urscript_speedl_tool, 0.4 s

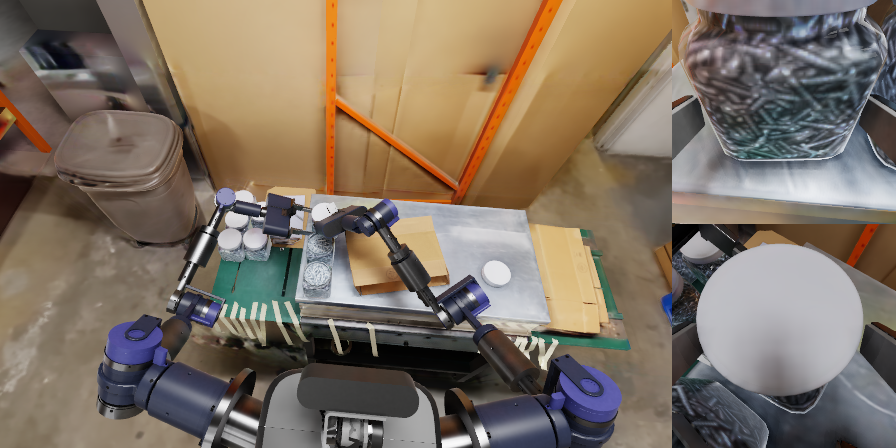R -8 1078 707, -33 74 58, 86 -1 51, 90. L -70 1139 728, 94 34 0, 0 0 -100, 90. Camera 1360, 2 85 53, 100 -2 0

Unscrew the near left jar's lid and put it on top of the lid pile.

speedl(in_tool([0.004, 0.015, 0.003, 0.48, 0.01, -0.54]), a=5) # right
rq_move(117) # right
speedl(in_tool([0.000, 0.000, 0.000, 0.00, 0.00, 0.00]), a=5) # left
rq_move(119) # left
